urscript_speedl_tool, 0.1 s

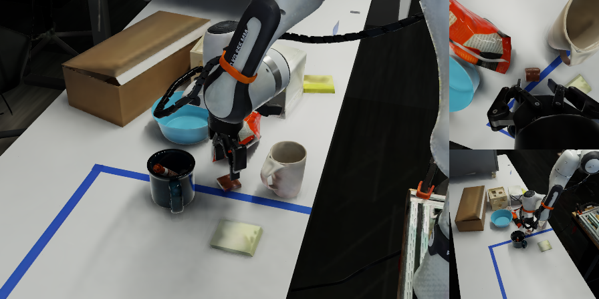R 2 867 1091, 0 100 0, 43 0 -90, 72. Camera 920, 0 60 80, 100 0 0

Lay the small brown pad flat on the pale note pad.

speedl(in_tool([0.000, 0.000, 0.000, 0.00, 0.00, 0.00]), a=5)
rq_move(42)
